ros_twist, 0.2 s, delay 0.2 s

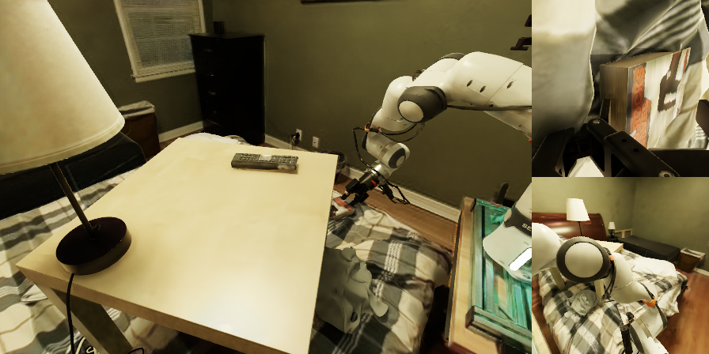R 508 -183 49, 41 69 -60, 31 51 80, 78. Camera 267 732 818, 49 -66 -57, -82 -57 -4

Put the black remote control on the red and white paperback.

twist: {linear: {x: -0.040, y: -0.060, z: 0.093}, angular: {x: 0.00, y: 0.00, z: 0.00}}
gripper: {position: 0.079}
